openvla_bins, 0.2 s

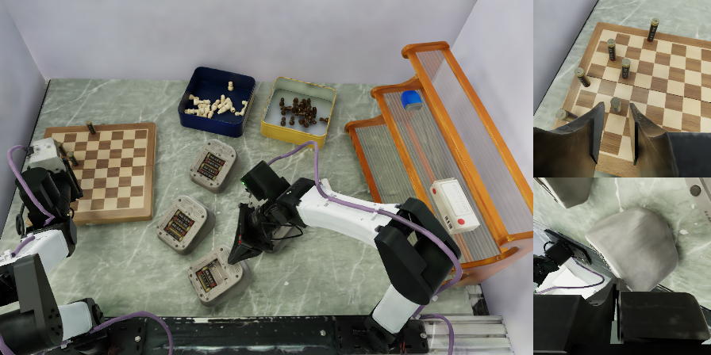R -73 173 927, -61 50 61, 79 39 47, 0. L -472 -3 984, -31 -61 73, 95 -25 20, 29. Camera 968, 5 -51 -86

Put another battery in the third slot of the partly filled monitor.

128 128 128 128 128 128 0 126 127 130 128 127 128 87
